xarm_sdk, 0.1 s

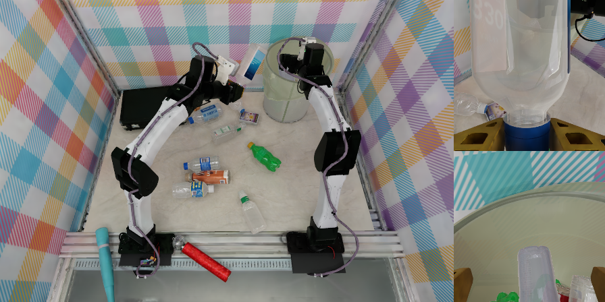R 646 -264 296, 94 6 -34, 3 -100 -9, 88. L 456 -28 333, 53 -70 -47, -73 -66 17, 29. Camera -159 -1 970, 50 1 -87, 0 -100 -2
right.set_servo_cartesian([645.7, -263.6, 295.7, -164.7, -69.1, -12.7])
right.set_gripper_position(805)
left.set_servo_cartesian([456.5, -28.5, 332.9, 160.5, -60.0, -30.7])
left.set_gripper_position(268)

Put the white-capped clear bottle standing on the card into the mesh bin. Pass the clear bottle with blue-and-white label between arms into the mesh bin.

right.set_servo_cartesian([644.7, -263.1, 296.6, -164.9, -69.1, -12.6])
right.set_gripper_position(809)
left.set_servo_cartesian([457.6, -29.6, 330.1, 160.8, -59.7, -31.0])
left.set_gripper_position(47)
